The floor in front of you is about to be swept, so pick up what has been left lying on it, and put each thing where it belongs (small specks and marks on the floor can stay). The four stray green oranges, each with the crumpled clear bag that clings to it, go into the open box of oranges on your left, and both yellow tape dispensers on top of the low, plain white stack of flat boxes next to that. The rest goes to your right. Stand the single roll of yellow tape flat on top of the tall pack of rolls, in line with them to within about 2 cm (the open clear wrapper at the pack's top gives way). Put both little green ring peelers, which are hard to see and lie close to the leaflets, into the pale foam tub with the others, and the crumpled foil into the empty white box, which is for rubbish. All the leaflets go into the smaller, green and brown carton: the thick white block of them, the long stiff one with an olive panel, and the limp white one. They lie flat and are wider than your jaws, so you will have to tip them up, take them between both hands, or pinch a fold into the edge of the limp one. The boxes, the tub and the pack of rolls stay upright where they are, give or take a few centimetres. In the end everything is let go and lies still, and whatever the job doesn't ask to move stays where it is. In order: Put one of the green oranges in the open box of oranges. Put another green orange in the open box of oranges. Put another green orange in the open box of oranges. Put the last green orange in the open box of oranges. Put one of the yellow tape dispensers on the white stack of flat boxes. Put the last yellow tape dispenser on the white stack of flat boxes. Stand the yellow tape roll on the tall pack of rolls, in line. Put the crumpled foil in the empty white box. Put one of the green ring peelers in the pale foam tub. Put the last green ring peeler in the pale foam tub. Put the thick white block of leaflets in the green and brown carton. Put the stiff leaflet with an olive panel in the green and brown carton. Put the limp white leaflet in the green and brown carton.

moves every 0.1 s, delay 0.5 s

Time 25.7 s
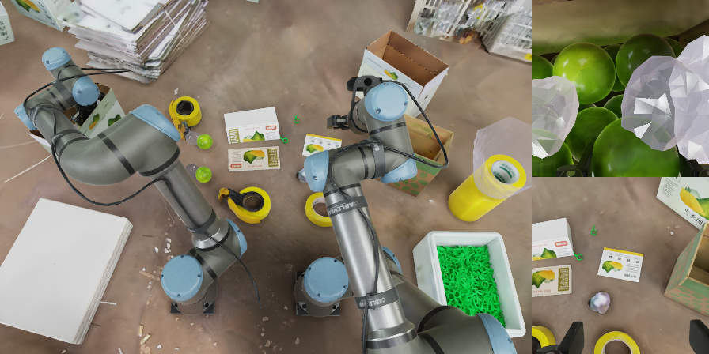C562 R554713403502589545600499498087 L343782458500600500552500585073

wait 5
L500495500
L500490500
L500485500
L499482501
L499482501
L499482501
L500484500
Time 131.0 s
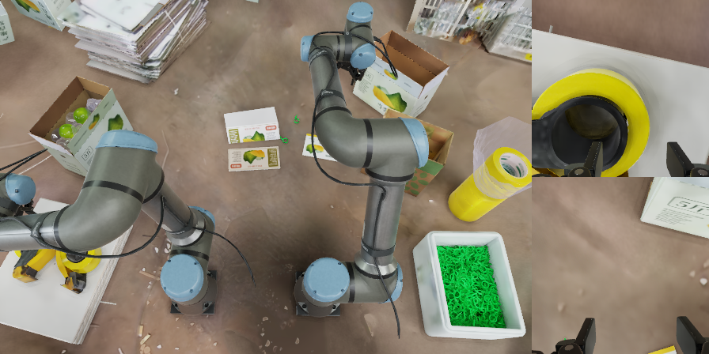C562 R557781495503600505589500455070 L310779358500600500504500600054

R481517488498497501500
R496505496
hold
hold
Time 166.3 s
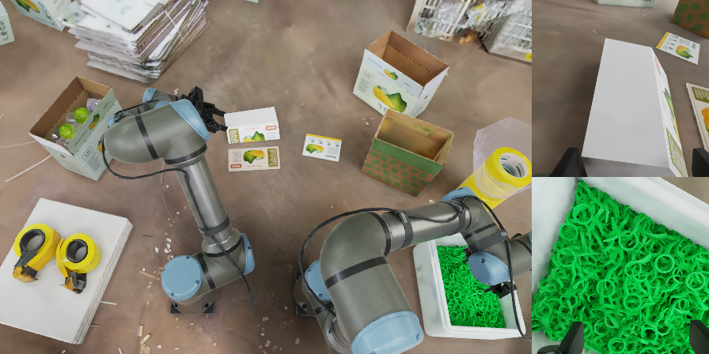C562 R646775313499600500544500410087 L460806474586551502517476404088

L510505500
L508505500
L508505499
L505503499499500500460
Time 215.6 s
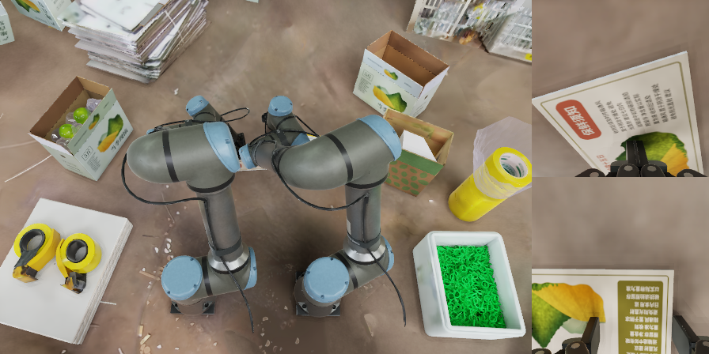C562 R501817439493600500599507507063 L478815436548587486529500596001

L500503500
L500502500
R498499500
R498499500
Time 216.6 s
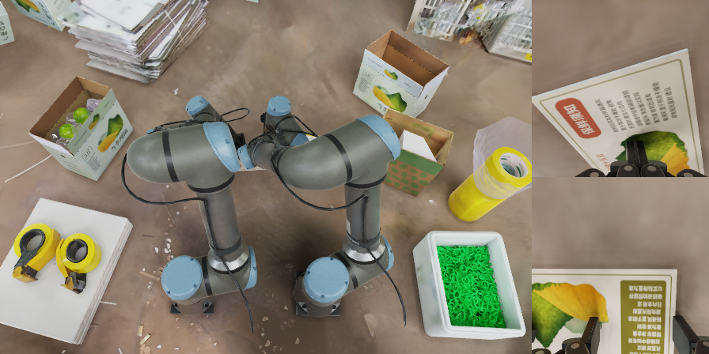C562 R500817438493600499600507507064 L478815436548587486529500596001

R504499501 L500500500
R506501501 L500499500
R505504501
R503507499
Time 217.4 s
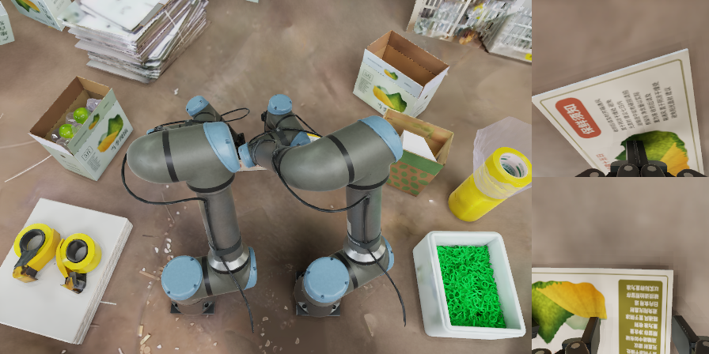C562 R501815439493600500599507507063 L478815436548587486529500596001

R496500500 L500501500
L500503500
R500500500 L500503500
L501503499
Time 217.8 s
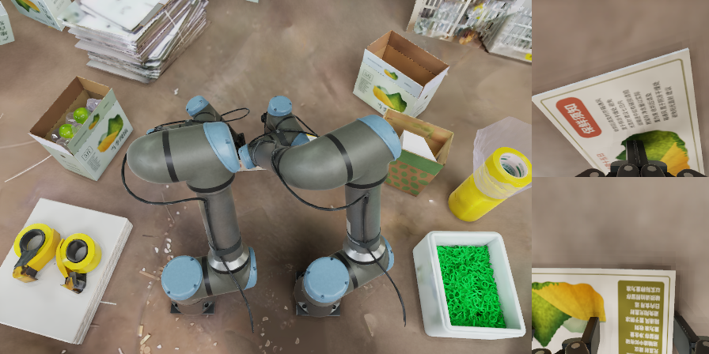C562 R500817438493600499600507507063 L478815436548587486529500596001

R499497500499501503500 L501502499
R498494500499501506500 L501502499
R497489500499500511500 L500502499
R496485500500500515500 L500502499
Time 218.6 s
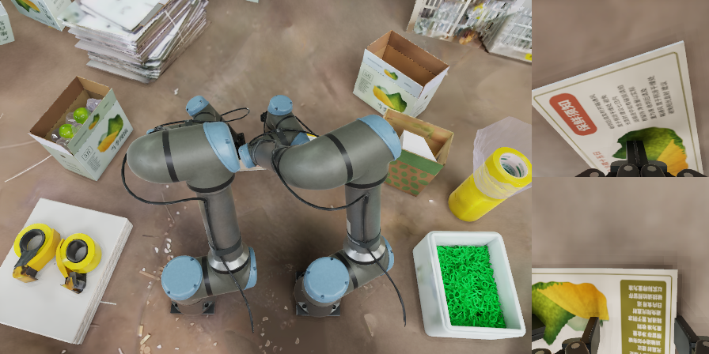C562 R499815438487599498599513506064 L478815437548587486529499596001

R503489500499500514472 L501502499
R502494500499500507483 L501502499
R501498500500500501465 L501497499
R501499500500500500476 L501493499
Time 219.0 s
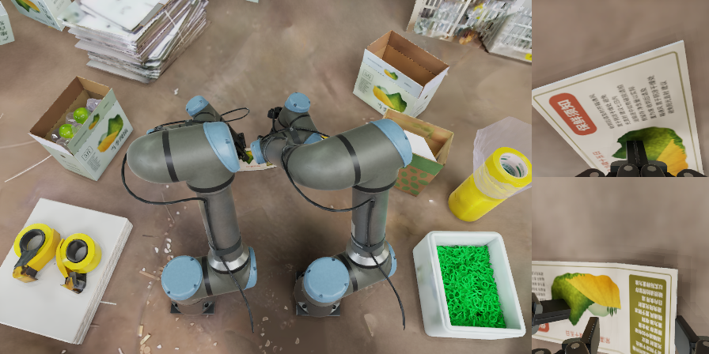C562 R497809438465594497593535506063 L478815437548587486529499596001

R500499500500500500465 L501488499
R500500500500500500480 L500486500
R500500500500500500483 L500485500
L501486499
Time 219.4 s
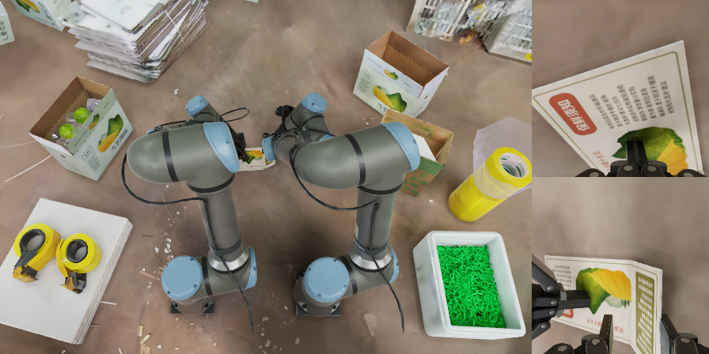C562 R497806438453588496588547506035 L478815437548587486529499596001

L501486500
L500487500
L500491500
R500495500 L500492500
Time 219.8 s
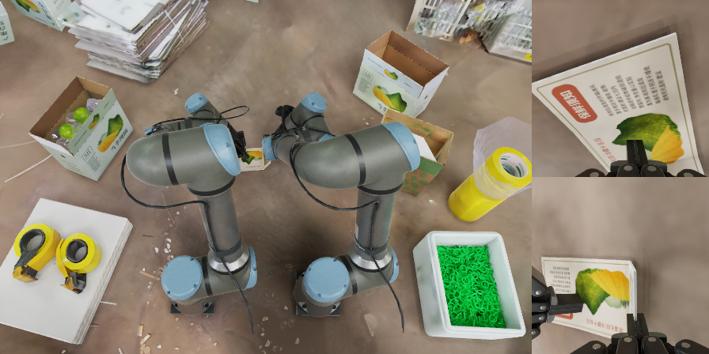C562 R497806438453588496588547506002 L478810436548587486529500596001

R500490500 L500491500
R500488500 L500492500
R500490501 L500497500
R500492501
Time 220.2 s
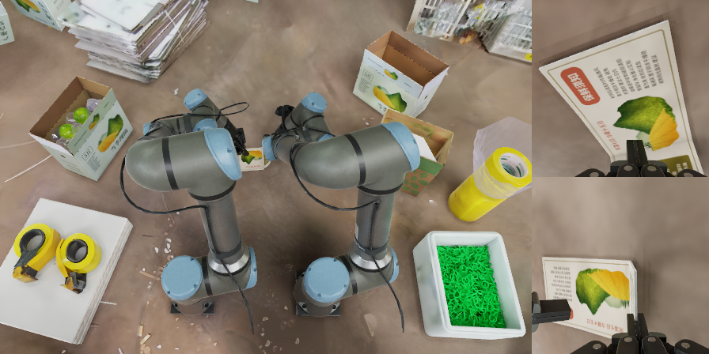C562 R497806438453588496588547506002 L478805436548587486529500596001

R500492501
R500494501
R500494501
R500494501
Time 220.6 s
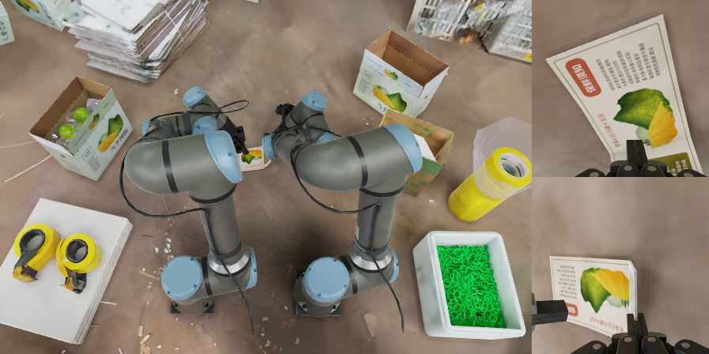C562 R497804438453588496588547506002 L478803436548587486529500596001

R499493501
R500494501
R500495501
R500495501
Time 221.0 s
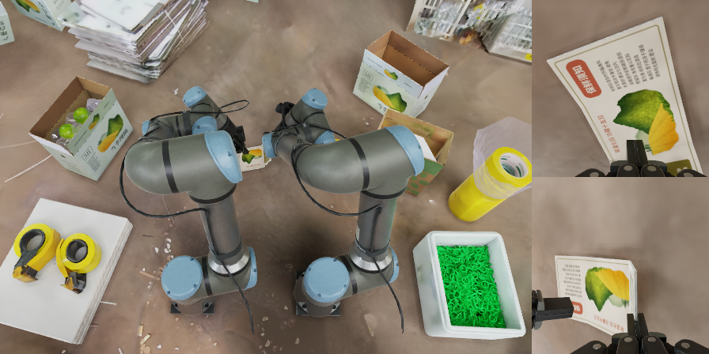C562 R497802438453588496588547506002 L478803436548587486529500596001

R500496501
R500496501
R500496501
R500496501
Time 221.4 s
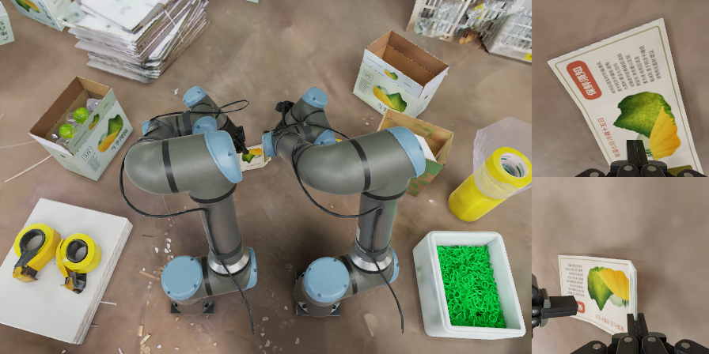C562 R497800438453588496588547506002 L478803436548587486529500596001

R500495501
R500495501
R500495501
R500496501
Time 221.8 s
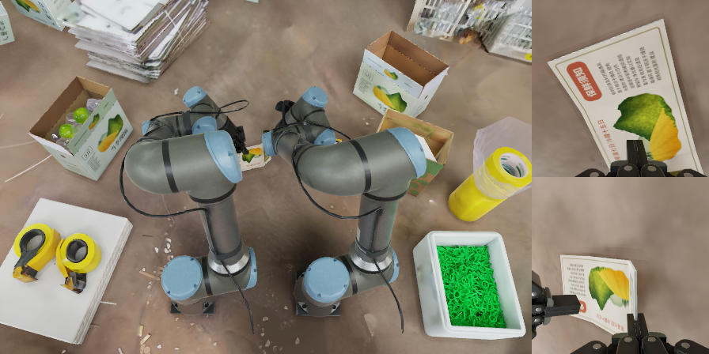C562 R497799438453588496588547506002 L478803436548587486529500596001

R500496501
R500495501
R500496501
R500497501
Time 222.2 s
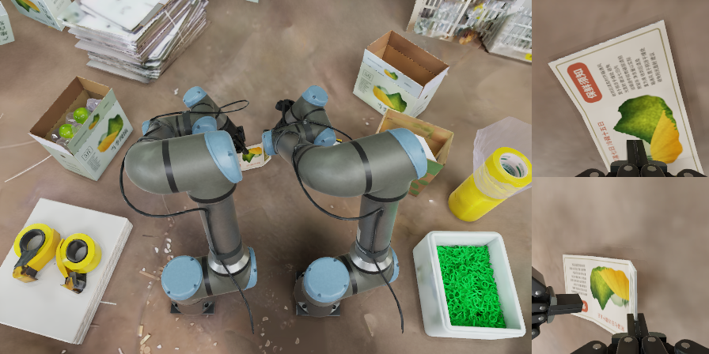C562 R497798438453588496588547506002 L478803436548587486529500596001

hold
hold
hold
hold
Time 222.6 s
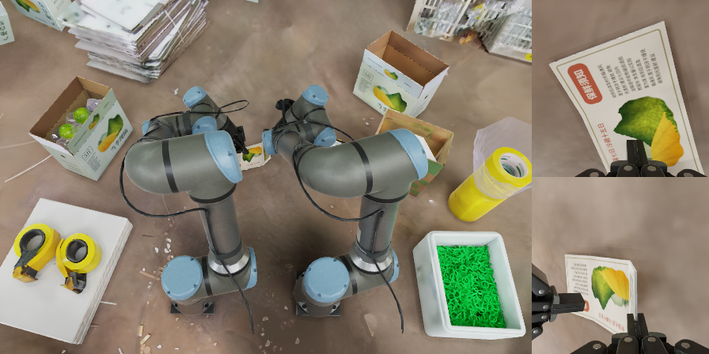C562 R497797438453588496588547506002 L478803436548587486529500596001

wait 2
R502497502
R507488509500502499498
R516475519500504497498
R526460528501506496498
R535446533501507495498
R543434532500508494498
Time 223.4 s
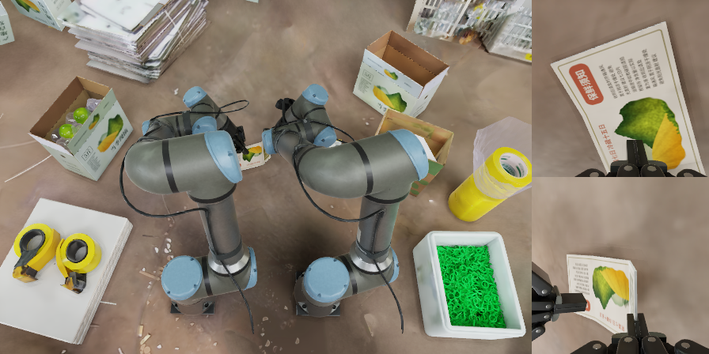C562 R497797438453588496588547506002 L478803436548587486529500596001

R550425528499508493498
R556417520499509492498
R559413511500509492498
R559413501500509492498
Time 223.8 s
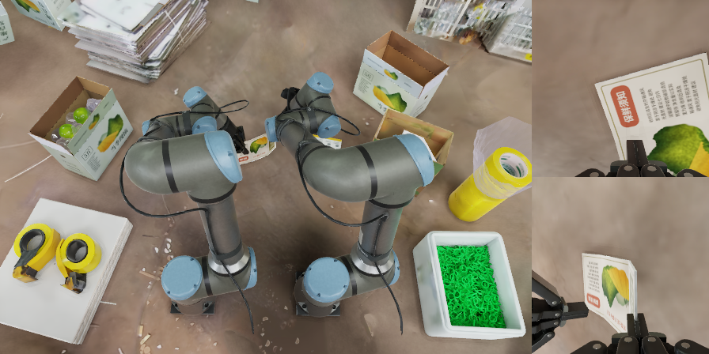C562 R506784447457590500590543501002 L478803436548587486529500596001

R556418492499508493498
R551425485499507494498
R543436482499506495498
R533451483500505496498
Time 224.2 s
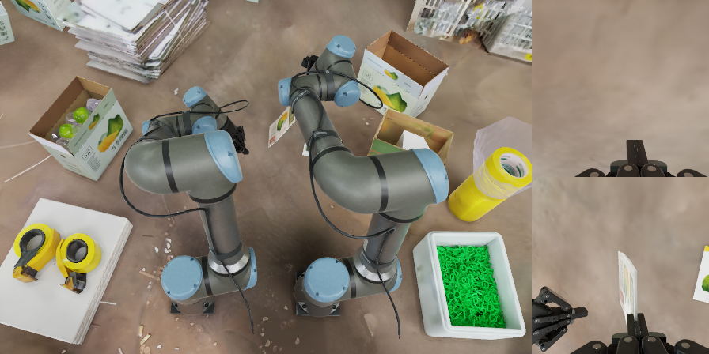C562 R525755455466594503594534490002 L478803436548587486529500596001

R520470489500503497498
R508488495
R502497499
hold
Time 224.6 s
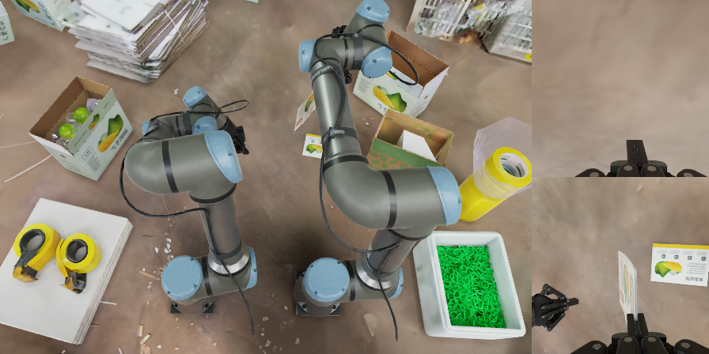C562 R544727450474596505595526481002 L478803436548587486529500596001

hold
hold
R535494496499505496498
R611478478496516487498
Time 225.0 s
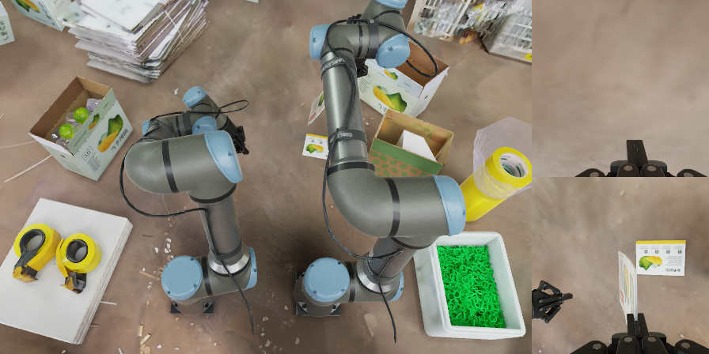C562 R549719448477597505595524479002 L478803436548587486529500596001

R603480480496515488498
R630473459494519484498
R603477456494515487498
R588480462495513490498
R523496488498503498498
R499502501
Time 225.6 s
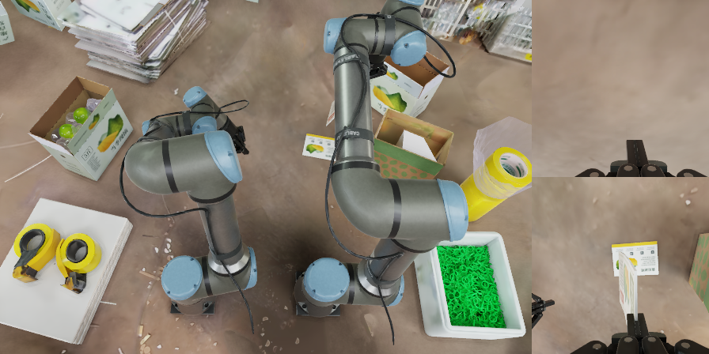C562 R577713442489599504593512465002 L478803436548587486529500596001

hold
hold
R500508503
R502527508
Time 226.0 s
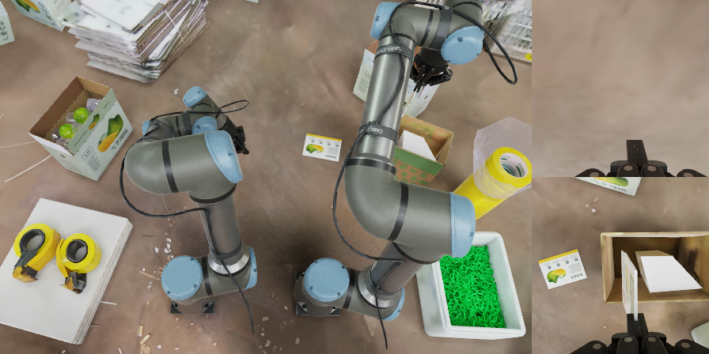C562 R603707430500600500588500452002 L478803436548587486529500596001

R504554513
R504578514
R503592510
R501596503
R500590496
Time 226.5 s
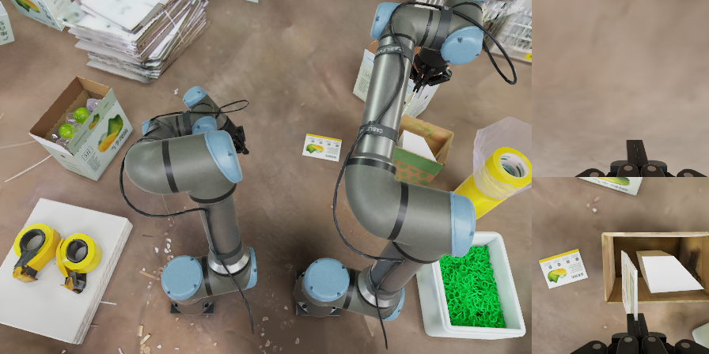C562 R603710431500600500588500453002 L478803436548587486529500596001

R499575492
R499548493
R499523496
R500506499
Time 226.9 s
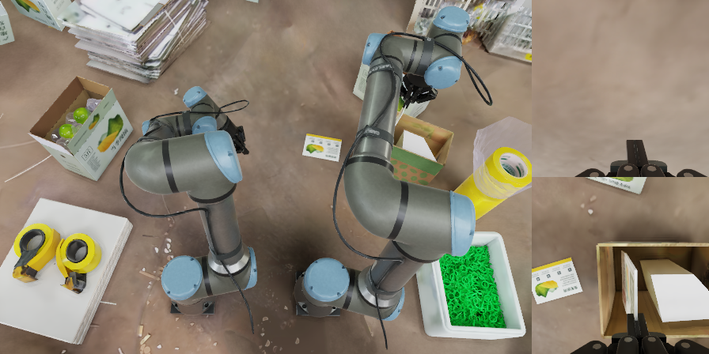C562 R604740435500600500588500453002 L478803436548587486529500596001

hold
hold
hold
R500506500
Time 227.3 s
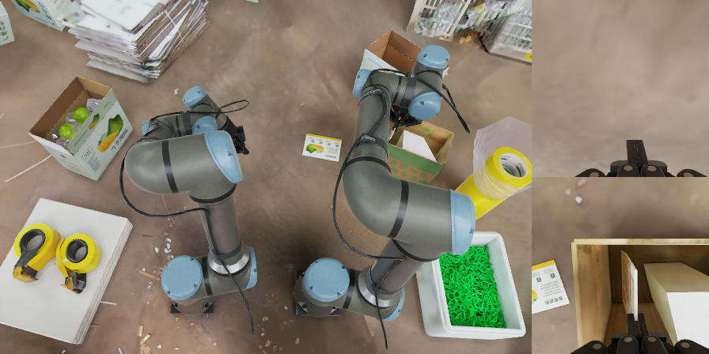C562 R604760433500600500588500453002 L478803436548587486529500596001

R500511501
R500515501
R501516501
R500514500
R500512500
R500511500
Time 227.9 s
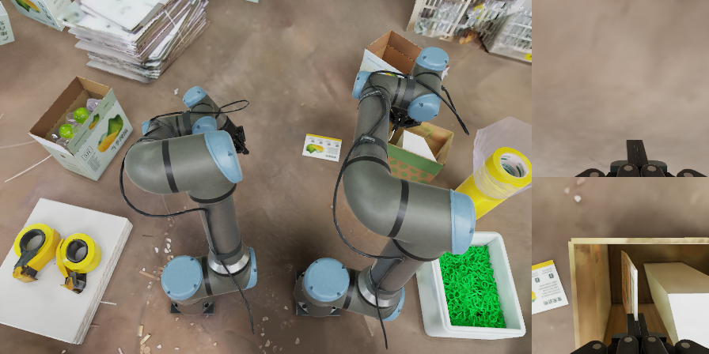C562 R604762433500600500588500453002 L478803436548587486529500596001

R500511500
R500511500
R500511500
R500508500500500500514
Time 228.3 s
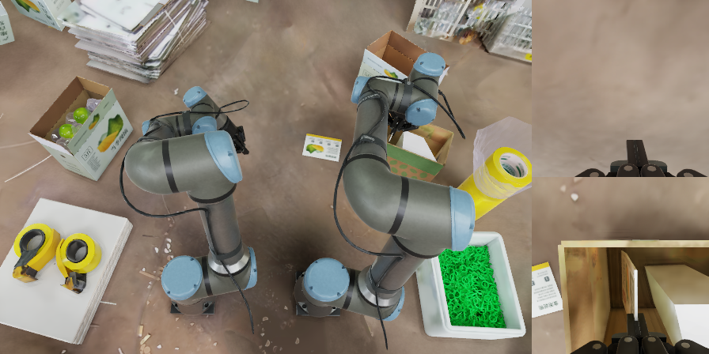C562 R604767433500600500588500453002 L478803436548587486529500596001

R500504500500500500512
R500501499500500500512
R500500500
R500495500
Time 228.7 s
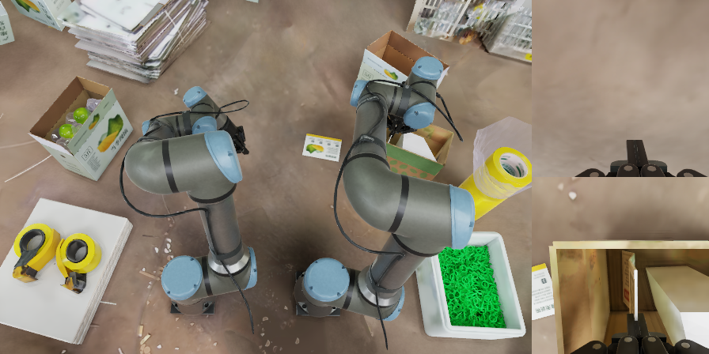C562 R604770433500600500588500453002 L478803436548587486529500596001

R500488500
R500484500 L500495500500500500517
R500482500 L500491500500500500517
R500482500500500500506 L500486500500500500534
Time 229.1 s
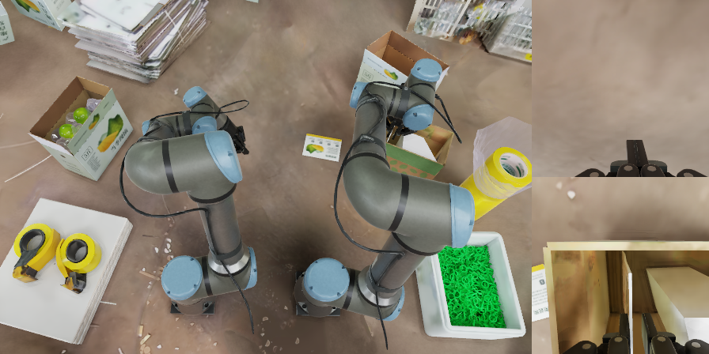C562 R604772433500600500588500453013 L478803436548587486529500596001

R500482500500500500506 L500485501500500500521
R500482500500500500509 L500485501500500500536
R500483500 L500485501500500500522
R500482500501500500507 L500485500501500500536
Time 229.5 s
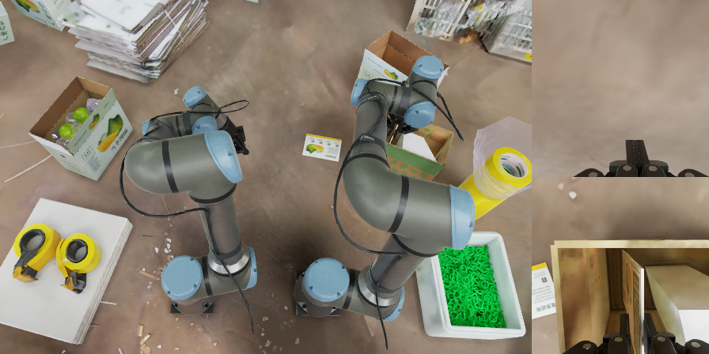C562 R604767433500600500588500453013 L478802436548586485529500596015

R500482500 L500485501501500500523
R500483500500500500506 L500486501501500500533
R500484500 L500488501500500500521
R500490500 L501492500500500500515
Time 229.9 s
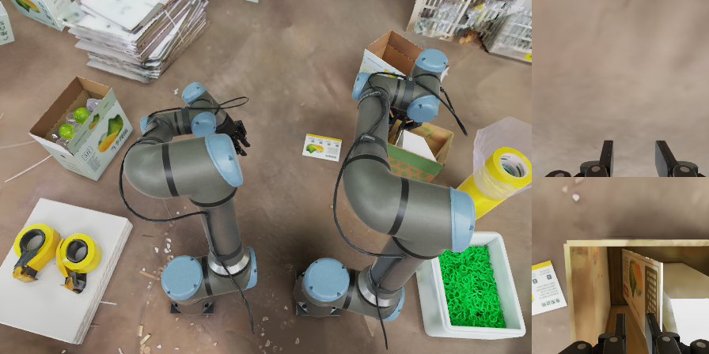C562 R604762433499600499588500453023 L478797436548586485529501596050

R500495500 L501496500
R500499500 L500498500
R500499500 L500498501
R500499501 L500498501
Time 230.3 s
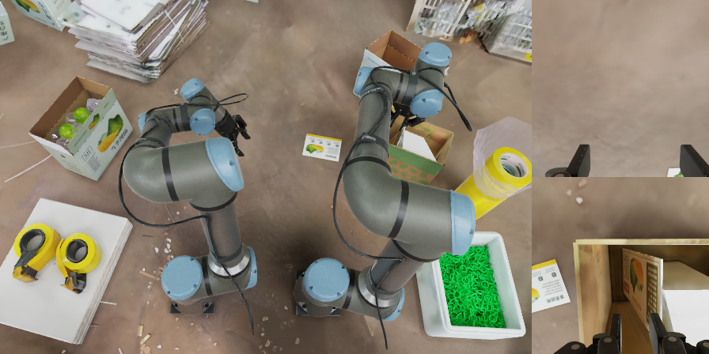C562 R604756433499600499588500453029 L478793436548586485529500596084

hold
hold
hold
hold
L491492497502501503500
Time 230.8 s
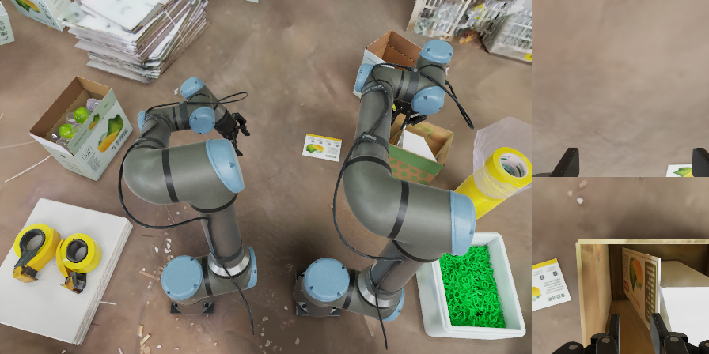C562 R604755433499600499588500453029 L478792436548586485529500596088

L465470489506504511500
L433443475511508521500
L409422460513510529500
L406417448512510531500
L419425445508508529500
L446449457504505520500
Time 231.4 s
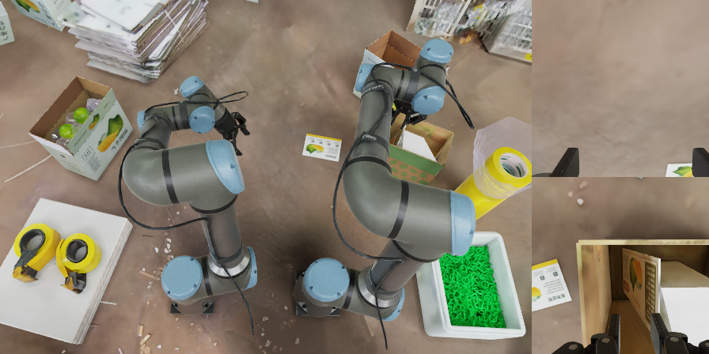C562 R604755433500600500588500453029 L474788435544589487530499595088

L475477478502502510500
L493496494
hold
hold
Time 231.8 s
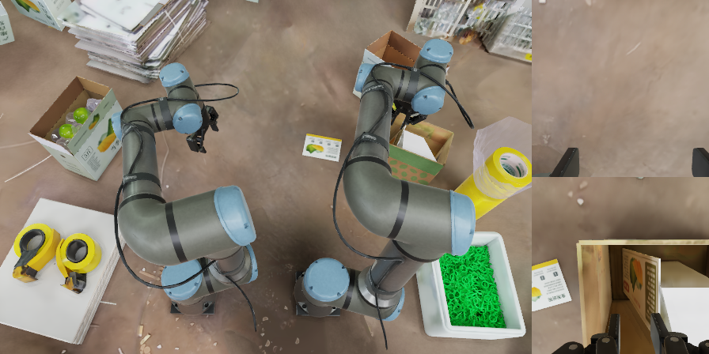C562 R604755433499600500588500453029 L442760419509600499543498590088

hold
R480496517500495500500
R434488552501484500500
R388481578501474500500
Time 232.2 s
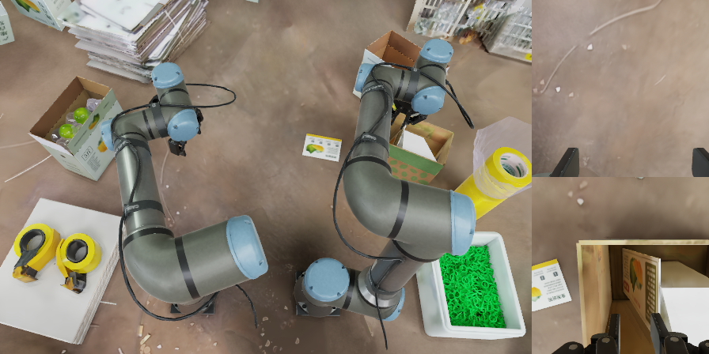C562 R604755433499600499588500453029 L436754414500600501544500590088

R414487556500481500500
R438491534500487500500
R477498511500496500500
R482497509500496500500
hold
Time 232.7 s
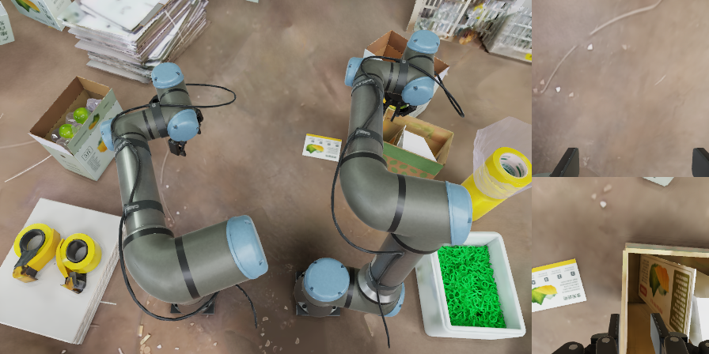C562 R585751448500600500595500468029 L436754414500600500544500590088

hold
hold
hold
hold
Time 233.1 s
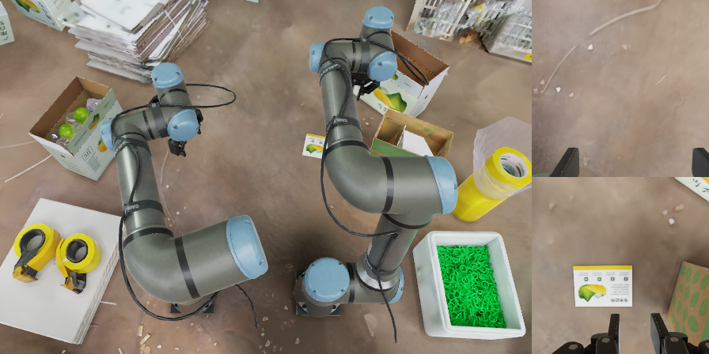C562 R569749457500600500598500478029 L436754414500600500544500590088

hold
R500509501
R499531502
R497561502
R496586497
R495599490
R495601480
